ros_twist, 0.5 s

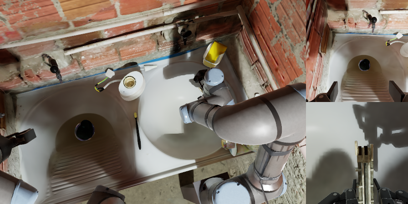R 449 -423 -25, 0 -16 -99, 24 -96 16, 31. L 372 335 454, 45 -2 -89, 1 -100 2, 88. Camera 118 -20 1201, 30 -9 -95, -28 -96 0

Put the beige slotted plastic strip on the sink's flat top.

right_twist: {linear: {x: -0.008, y: -0.016, z: 0.019}, angular: {x: -0.01, y: 0.01, z: -0.03}}
right_gripper: {position: 0.000}
left_twist: {linear: {x: 0.000, y: 0.000, z: 0.000}, angular: {x: 0.00, y: 0.00, z: 0.00}}
left_gripper: {position: 0.088}
